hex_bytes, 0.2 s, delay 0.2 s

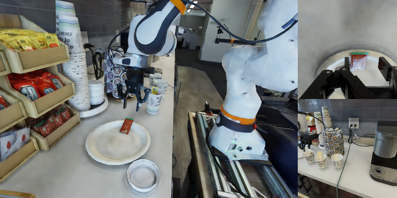R -46 316 519, -6 97 -22, 97 1 -25, 53. Camera 393, 4 46 89, 100 -9 0

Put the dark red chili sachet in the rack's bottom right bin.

7FB804802800800800678
